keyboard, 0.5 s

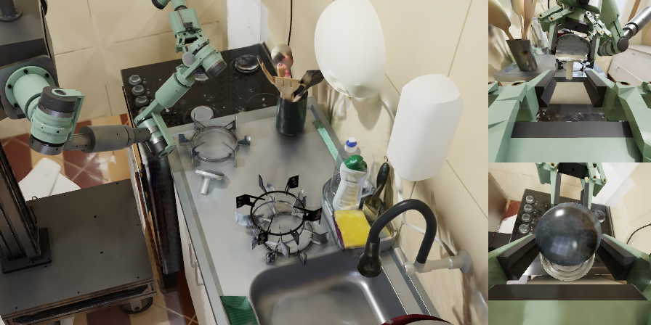R -145 1297 1612, -5 75 66, 93 -20 31, 72. L -162 1306 1684, 29 21 -93, -96 -1 -29, 41. Camera 1430, 0 74 68, 100 0 0

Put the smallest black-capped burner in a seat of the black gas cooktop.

R> a3 r1 w2 x17 L> d4 f4 s15 i4 x10
